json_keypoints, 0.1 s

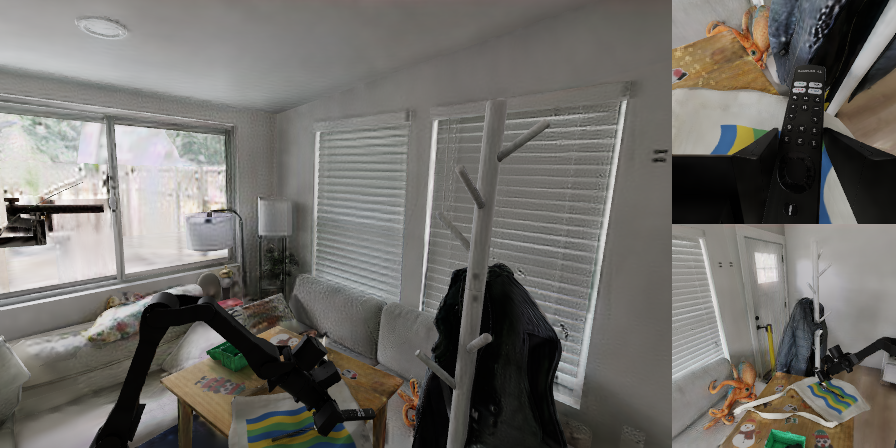R 438 -229 65, 66 -31 -69, -41 -91 1, 36. Camera -108 -745 653, 70 70 -15, 71 -70 4
{"arm": {"points": [359.6, -192.2, 147.8, 450.0, -203.3, 64.8, 426.8, -254.4, 65.2]}}

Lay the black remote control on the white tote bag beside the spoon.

{"arm": {"points": [310.2, -189.5, 138.5, 398.3, -204.0, 55.8, 383.5, -240.8, 56.0]}}
